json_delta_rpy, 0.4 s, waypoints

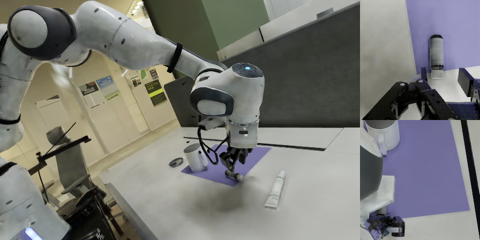R 578 -216 67, 4 50 -86, 100 -10 0, 49. Camera 180 -693 407, 48 86 -19, 77 -51 -39

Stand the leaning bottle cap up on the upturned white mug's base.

{"arm": {"position": {"x": 2.5, "y": 24.6, "z": -47.3}, "rotation": {"roll": 0.0, "pitch": 0.0, "yaw": 1.0}}}
